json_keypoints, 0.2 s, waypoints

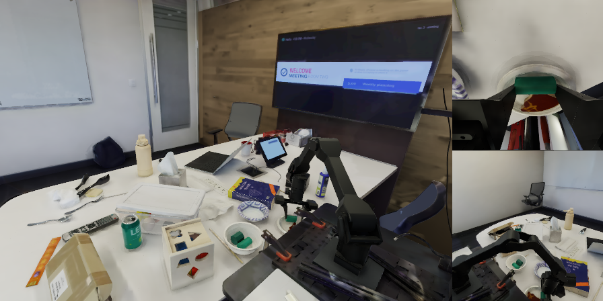R 298 -253 28, -12 22 -97, -79 -61 -4, 57. Camera -87 566 659, 67 -65 -35, -68 -73 4
{"arm": {"points": [312.5, -278.4, 144.1, 329.1, -229.1, 29.2, 267.6, -276.1, 26.3]}}

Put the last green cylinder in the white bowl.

{"arm": {"points": [315.8, -275.6, 167.5, 329.7, -228.2, 52.4, 272.5, -271.5, 50.1]}}
